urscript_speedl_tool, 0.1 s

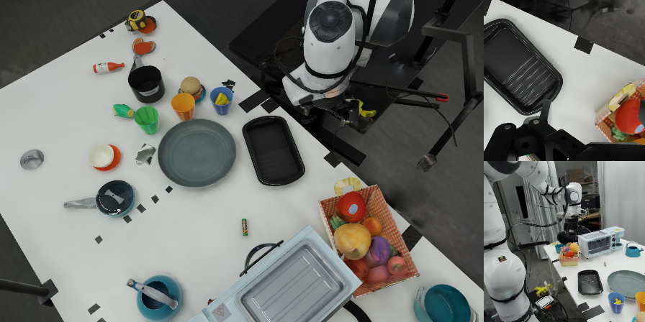R 202 770 517, 18 98 10, 89 -11 -45, 86. Camera 1081, 0 89 46, 100 0 0

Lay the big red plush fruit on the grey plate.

speedl(in_tool([-0.158, 0.180, 0.160, 0.20, -0.20, -0.50]), a=5)
rq_move(0)
